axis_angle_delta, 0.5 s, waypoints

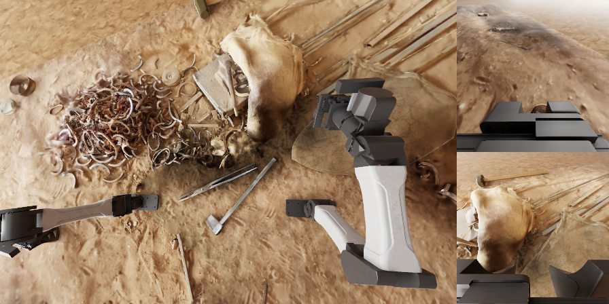R 329 -382 209, 73 1 -69, 2 -100 1, 74. L -171 760 23, -80 15 -59, 19 98 -1, 11. Camera 119 -126 794, 15 11 -98, 2 -99 -11

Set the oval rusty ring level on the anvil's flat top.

right position: 0.0 0.0 0.0
left position: 0.7 -0.4 5.7; rotation: -0.42 -0.03 -0.91 1.9; gripper: 0.0
